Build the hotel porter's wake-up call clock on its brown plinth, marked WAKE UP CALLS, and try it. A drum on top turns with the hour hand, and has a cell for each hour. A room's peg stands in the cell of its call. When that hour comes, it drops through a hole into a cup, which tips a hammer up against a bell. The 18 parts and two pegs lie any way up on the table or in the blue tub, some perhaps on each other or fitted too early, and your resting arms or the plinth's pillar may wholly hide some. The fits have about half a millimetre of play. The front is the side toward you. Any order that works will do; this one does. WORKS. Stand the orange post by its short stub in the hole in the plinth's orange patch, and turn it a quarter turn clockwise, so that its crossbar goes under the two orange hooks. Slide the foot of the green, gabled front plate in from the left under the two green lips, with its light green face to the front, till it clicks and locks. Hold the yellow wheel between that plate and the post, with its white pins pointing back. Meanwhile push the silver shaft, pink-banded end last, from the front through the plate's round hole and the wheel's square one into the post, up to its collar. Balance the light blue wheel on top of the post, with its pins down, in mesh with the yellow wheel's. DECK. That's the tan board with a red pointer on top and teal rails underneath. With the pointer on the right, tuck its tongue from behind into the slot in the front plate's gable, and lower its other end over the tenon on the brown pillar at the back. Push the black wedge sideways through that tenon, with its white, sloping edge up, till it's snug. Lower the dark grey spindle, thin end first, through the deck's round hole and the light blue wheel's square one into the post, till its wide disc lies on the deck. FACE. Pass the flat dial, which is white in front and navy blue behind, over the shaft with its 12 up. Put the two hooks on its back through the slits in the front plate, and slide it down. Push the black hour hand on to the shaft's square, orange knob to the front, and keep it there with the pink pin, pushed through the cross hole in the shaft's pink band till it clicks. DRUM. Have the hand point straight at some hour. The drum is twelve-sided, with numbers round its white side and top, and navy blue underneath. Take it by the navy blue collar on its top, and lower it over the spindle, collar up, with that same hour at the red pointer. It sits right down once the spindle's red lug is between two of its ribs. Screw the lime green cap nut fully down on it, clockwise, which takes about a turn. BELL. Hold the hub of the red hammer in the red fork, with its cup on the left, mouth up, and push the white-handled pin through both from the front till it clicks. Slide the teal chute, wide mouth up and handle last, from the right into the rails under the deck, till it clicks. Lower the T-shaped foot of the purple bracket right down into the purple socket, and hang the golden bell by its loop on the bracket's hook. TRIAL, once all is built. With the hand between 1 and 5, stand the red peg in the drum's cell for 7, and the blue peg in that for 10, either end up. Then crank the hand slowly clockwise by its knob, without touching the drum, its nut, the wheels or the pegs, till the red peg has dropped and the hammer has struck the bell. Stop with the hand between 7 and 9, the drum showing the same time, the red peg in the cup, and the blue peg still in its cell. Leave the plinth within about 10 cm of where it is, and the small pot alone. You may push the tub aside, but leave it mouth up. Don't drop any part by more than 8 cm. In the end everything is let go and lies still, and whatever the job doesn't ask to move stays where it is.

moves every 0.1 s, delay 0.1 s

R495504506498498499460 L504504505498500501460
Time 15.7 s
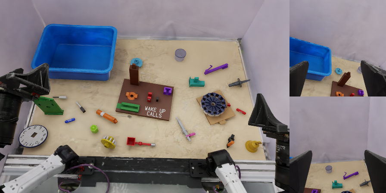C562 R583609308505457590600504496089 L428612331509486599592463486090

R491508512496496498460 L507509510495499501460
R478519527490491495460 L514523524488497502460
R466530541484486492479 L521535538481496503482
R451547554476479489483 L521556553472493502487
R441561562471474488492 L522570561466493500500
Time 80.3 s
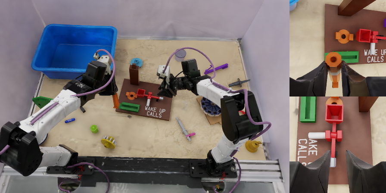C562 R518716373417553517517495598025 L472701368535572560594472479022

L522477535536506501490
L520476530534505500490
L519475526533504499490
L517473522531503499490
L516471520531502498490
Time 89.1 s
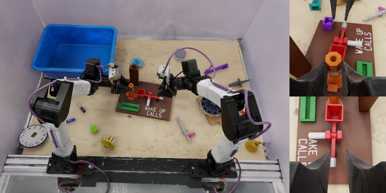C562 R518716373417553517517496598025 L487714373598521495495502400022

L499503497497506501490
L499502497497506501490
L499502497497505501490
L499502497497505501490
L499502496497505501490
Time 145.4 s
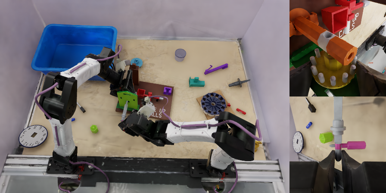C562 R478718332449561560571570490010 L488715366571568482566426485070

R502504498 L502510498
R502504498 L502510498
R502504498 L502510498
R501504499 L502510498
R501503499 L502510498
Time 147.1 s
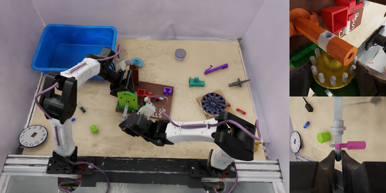C562 R478719332450563559573568490010 L488715366572567482566426485070

R500500499499499493491 L498504499496501492490
R502502499499500492491 L499504499496500491490
R504503500499500491491 L499505499496500491490
R504503500499500492491 L498505499497499493490
R504503500500500493491 L498505499497499494490
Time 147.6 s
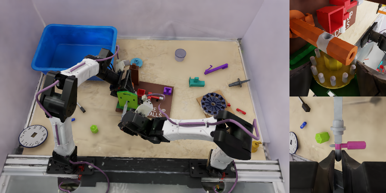C562 R477718332454567558577563488010 L488715366578560479558420486070

R504503500500500495491 L498504499497499496490
R504503500501500496491 L498503499497499498490
R504502500501500497491 L498498500
R503501501 L499489503502499497490
R502501501 L499489503502499498490
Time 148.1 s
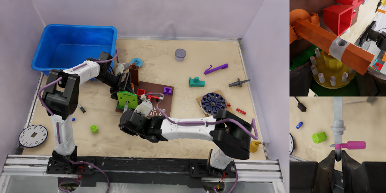C562 R478719332456570557579560487010 L487719365579557477556418490070

L499489503502499498490
L499489502502500498490
L500489501502500498490
L500490501502500498490
L500490501
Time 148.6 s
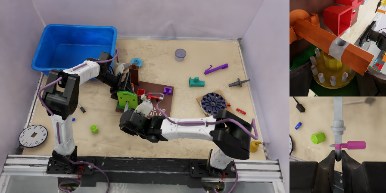C562 R479719332457570557580559487010 L487718365579557477556418489070

L500491501
L500494500
L500498500
hold
hold
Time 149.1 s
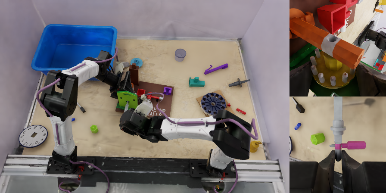C562 R479719332458570558580559488010 L487716365579556478555418488070

hold
R500499502499500498491 L499500501
R501499506499500496491 L499499501
R502500509499500496491
R505502511499500497491
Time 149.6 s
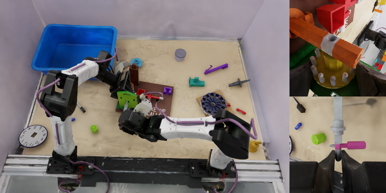C562 R478718332458570558581558488010 L487716365580556478555417489070

R505503512
R505501514
R503501514
R502500513
R501500512
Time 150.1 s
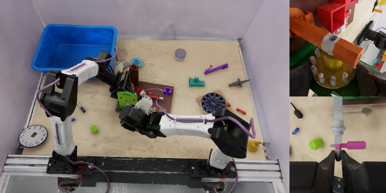C562 R480719336461571558583555488010 L487716365580556478555417489070

R501500513
R501499513
R500499512
R500499508
R499500505
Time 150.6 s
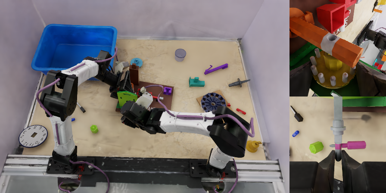C562 R480719340461572557583555488010 L487716365580556478555417489070

R499500504
R499500504
R499500504
R499500503
R500501503
hold
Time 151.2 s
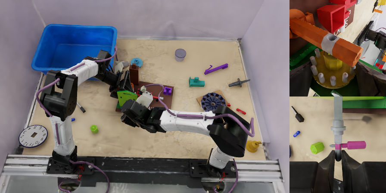C562 R480718340460572557582556488010 L487716366580556478555417488070

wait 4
R500500501 L501501498
R501499503500499499491 L501501498
R501499506 L501501498
R502499509 L500501498
R502499512 L500501498
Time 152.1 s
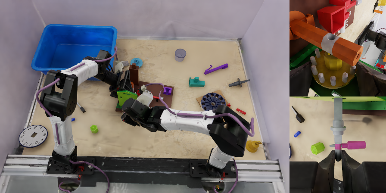C562 R480718341459572556582556488010 L487716366580556479555417487070

R503498516 L500501498
R503497517 L500501497
R504496518502503499491 L500501497
R504495515503503499491 L499501497
R504495514503504499491 L499501497
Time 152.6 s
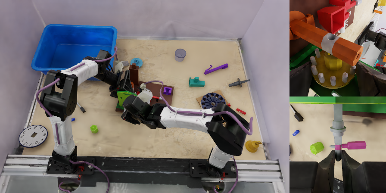C562 R480719342457574552582556489010 L487716366580556479555417487070

R504495514503504499491 L499501497
R504494513504504499491 L500501497
R504494513504504499491 L500500498
R504494513504504499491
R503494512504504499491
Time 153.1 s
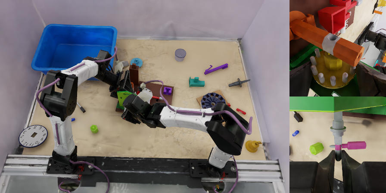C562 R480720343457574552582556489010 L487716366580556479555417488070

R503494511504504500491
R503494511504504500491
R503494510504504500491
R503494510504504500491
R503494510504504500491
R503495510503503500491
R503495510503503500491
R503495510504503500491
R503495510504503500491
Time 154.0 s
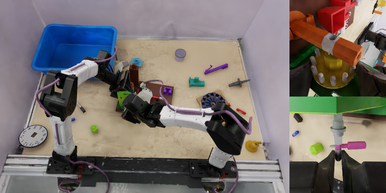C562 R480719343458574552583555489010 L487716366580556479555417488070

R503495510504503500491
R503495510504503500491
R503495509504503500491
R503495509504503500491
R503495510503503500491
R504494511505505501491
R505493513506506502491 L500500498
R506493515507507502491 L500500498
R507492517509508503491 L500500498
R508492519510509503491 L500500498
R509491521511510504491 L500500498
R509491522510509503491 L500500498
R508491519508507503491
R505493509505504502491
R505493508504504502491
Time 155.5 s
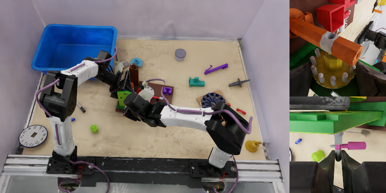C562 R481719347460571558582556488010 L487716365580556478555417488070

R505493508504504502491
R505493508504504502491
R505493508504504502491
R505493508504504502491
R505493508504504502491
R505493507504504502491
R504494505503503501491
R504494505503503501491
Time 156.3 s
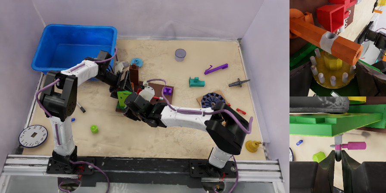C562 R481719348459569559581558488010 L487716365580556479555417488070

R504494505503503500491
R504494504502503500491
R504494504502503500491
R504494504502503500491
R504494504502503500491
R504494504502503500491
R504494504502503500491
R504494504502503500491
R504494504502503500491 L500501501500500500518
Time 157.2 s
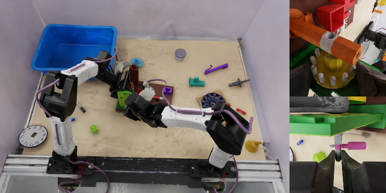C562 R481719348459569559581558489010 L487716365580556479555417488070

R504494504502503500491 L500500500500500500518
R503495506502502500491 L500501501500500500516
R502496507501501499491 L501500502
R502496508501501497491 L501500502
R503497510500501495491 L501500502
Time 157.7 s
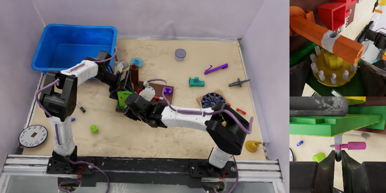C562 R482719349459569560581558489010 L487716365580556478555417489086

R503496512500502493491 L501500502
R503496513500502491491 L501500502
R503496513500502493491 L501500502
R503496513501503495491 L501500502
R503496513501503497491 L501500502
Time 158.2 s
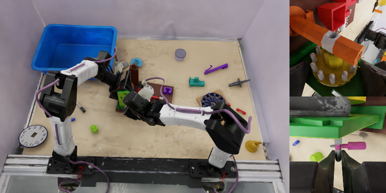C562 R482719349462572558584554489010 L487716365580556478555417489087

R502496513501503497491 L501500502
R502495513501503497491 L501500502
R502496513502503497491 L501500502
R502496513502503497491 L501500502
R503496513502503497491 L501500502
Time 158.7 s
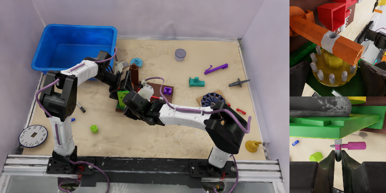C562 R482719349462572558584553489010 L487716365580556478555417489087

R502495513502503498491
R502495513502503498491
R502496513502503498491
R502496513502503497491
R502496513502503498491
R502496512502503498514
R502497511502503499506
R503497511502503499505
R497503497
R492510488495495499500
R485515475491490500500 L499502499
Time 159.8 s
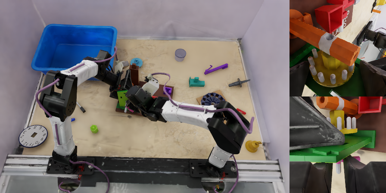C562 R487714358471566569583554484016 L487715366581555479554416488087

R485515474491490500500 L499503499
R484515474491490500500 L499502500
R485514475491490500500 L499502500
R486514477491490500500 L499502500
R487514478491491500500 L499502500
R488513479491491500500 L500502501
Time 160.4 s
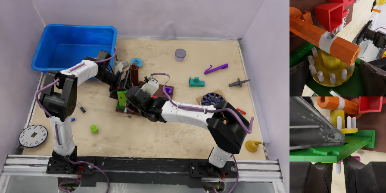C562 R487714358471566570583554484016 L487715365581555478554417489087

R490511481491492501500 L500502501
R492507484492493501500 L500502502
R494504488494495502500 L500502502
R496503491495496501500 L500502502
R497503493496497501500 L500502502
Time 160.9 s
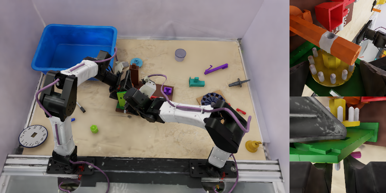C562 R484717355468569565584552486016 L487715365580555477554417489087

R498502494497498501500 L500502502
R498503495497498501500 L500502502
R498502495498498501500 L500501502
R498502495
R498502495
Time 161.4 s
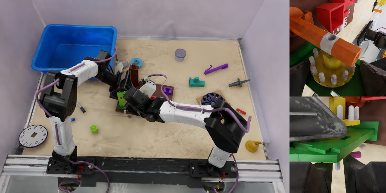C562 R484717355468570564584552486016 L487715365580556478555417488087

R498502495
R498502496
R498502496
R499502496
R499502496
R499502496
R499502496
R499502496
R499502496
R499502496
R499502496
R501499497 L497500500500500503500
R504496496 L494501500500500507500
R506492495 L493499501500500509500
R508489495500499501500 L492498501500500511500
R513483497506498498500 L492497500500500512500
R516479498512496496500 L491498499501500513500
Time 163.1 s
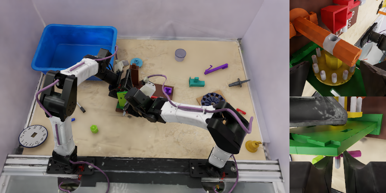C562 R483717352463571559583554487016 L486715366577561479559420488087

R522475501519494493500 L492495500503501512500
R526473506524493491500 L492492501505502511500
R526474510528491489500 L493488504508504509500
R524476512531490489500 L494486505511505506500
R522480513534490487500 L493484505513506505500
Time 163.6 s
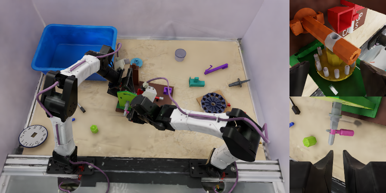C562 R487714340454570555586550509016 L485714368568571481569430484087

R522483514537490486500 L492483505514506505500
R519482517539490484500 L491476509515505507500
R517481520541491484500 L491469514517503508500
R515479525543493483500 L490461520516498508500
R514479527545494482500 L488458523513494508500
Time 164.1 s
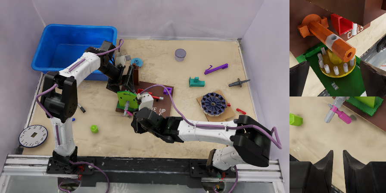C562 R491716334448564557585531542016 L484713371563577486573436475087

R511479531545496481500 L489452529512490506500
R509477533545497481500 L491448533511487504500
R506479535543499481500 L495447538512486502500
R506485535541500479500 L499450541513486501500
R505490537536502480500 L503459549515486502500
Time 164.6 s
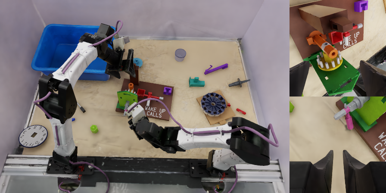C562 R490717333444551565571489570016 L485694384560580508578445470087

R504491539533503481500 L506470556517486503500
R503489542529506485500 L509485564519485504500
R503487542525508488500 L513493570523485504500
R504483540521510493500 L516505572526485504500
R504479539518513497500 L517512574528484503500
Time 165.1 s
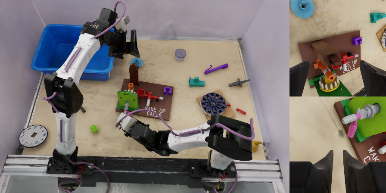C562 R488723336445549568554459573016 L489686402556577530582451471087

R504474535515514501500 L514522567526486505500
R506472534513515503500 L511533560524488507500
R508473532512516504500 L506541547519492511500
R509474531512516504500 L503544536516496513500
R510474530511516504500 L498540527515500516500
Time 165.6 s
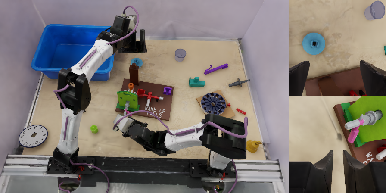C562 R486724338445547569549451572016 L497700421545571554589465471087

R510475530511516504500 L495536521515504519500
R510478527510515503500 L492532516514507520500
R511483521508513502500 L491530511512510521500
R512490514506511500500 L487528506509511518500
R512496509504509499500 L484527503506511515500
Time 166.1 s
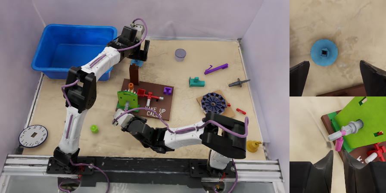C562 R486719343448541575556450566016 L498714424537572558591484463087

R510499506503507499500 L483520502504508511500
R507500504502505499500 L484513503503505508500
R505501502 L488506505504503505500
R503501500 L490504505504501503500
L490503505503500503500
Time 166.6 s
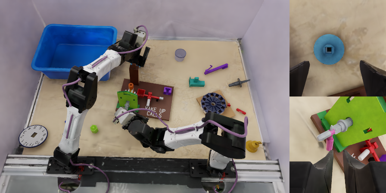C562 R489717345454538581560447559016 L496721422534576556588495453087

R500502499 L490501506503500502500
R500502498 L491499506503500502500
R500502498 L491499506503500502500
R500502498 L491499506503499501500
R500502499 L492499505
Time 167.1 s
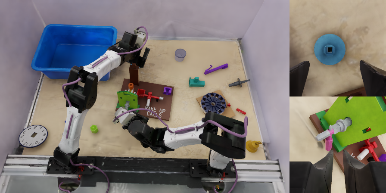C562 R489717345455537581561446559016 L495722422534575556587497452087

L495498503
L498496502
R500502499 L501495501
R500502499 L501496500
R500502499 L501496499
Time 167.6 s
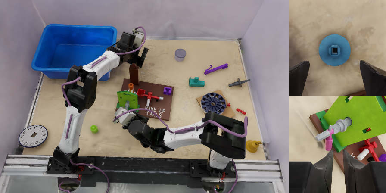C562 R489717345455537581561446559016 L493723424533575557588498452087

R500501499 L501496499
L501496499
L501496499
L501496499
L501496499
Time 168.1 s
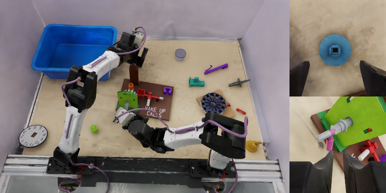C562 R488717345454538580560447559016 L493723424533575558588498453087

L501496499
R500502499499499501517 L502500502500500500460
R499504499499499503517 L502503504501500500460
R498506499498498507513 L504510508501500500468
R496506500498498511500 L505517512501500500495
R492505500497498515500 L506521513
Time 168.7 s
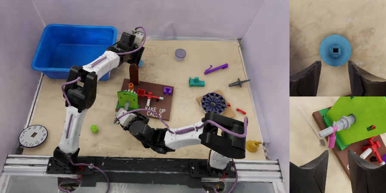C562 R489719345453539579559447561032 L493723424533575558588498453047

R490504500497498517500 L506525513
R487502503498498515500 L506525512
R485501507499499514500 L505521511
R485499510500500511500 L505514511
R487498509500500509500 L505510510
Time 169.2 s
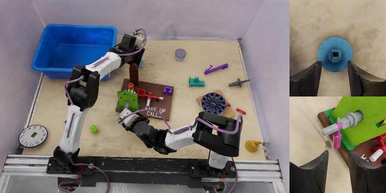C562 R488724345447536577563456564032 L494728426532575558588498453045

R488495508500500507500 L505509509
R488492508501500507500 L504509509
R488491506501500507500 L503510508
R488490505501500506500 L502511506
R489489504501500506500 L501509502
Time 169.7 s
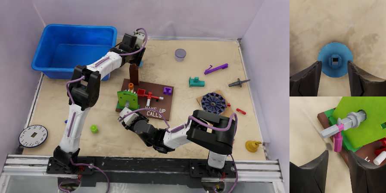C562 R487726347447536577564458564032 L495728428533574559588498453045

R489488504501500506500 L501503501
R490489504501500506500 L501498501
R491489504501500506500 L501495501
R492490504501501505500 L500497500
R495494503501501504500
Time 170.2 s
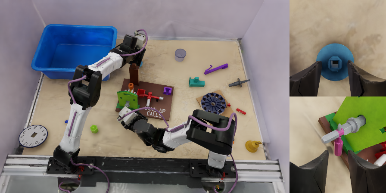C562 R486724347445534577565459564032 L495731428533574558588498453045

R497498501
hold
hold
hold
hold
